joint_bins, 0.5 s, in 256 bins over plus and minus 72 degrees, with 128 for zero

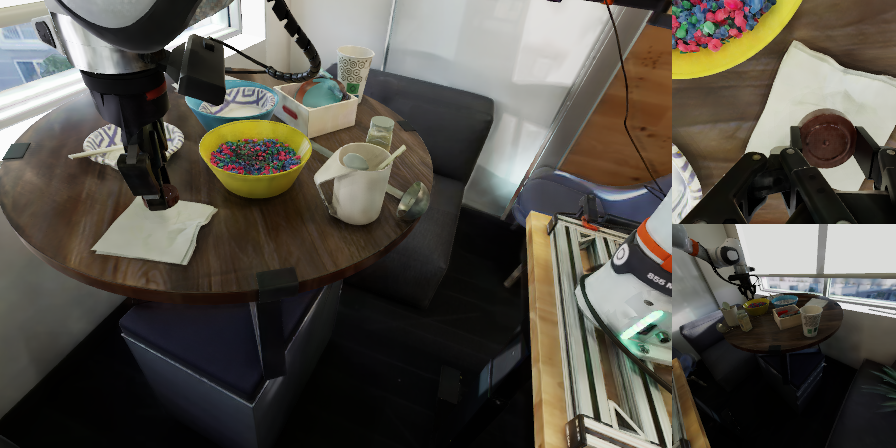R joints 36 41 -21 -76 13 116 -22, 688 260 57, 0 -2 -100, -58 81 -1, 44. Camera 352 534 364, 22 -71 -66, -92 -38 10

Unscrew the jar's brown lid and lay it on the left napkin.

128 132 128 126 129 133 129 13
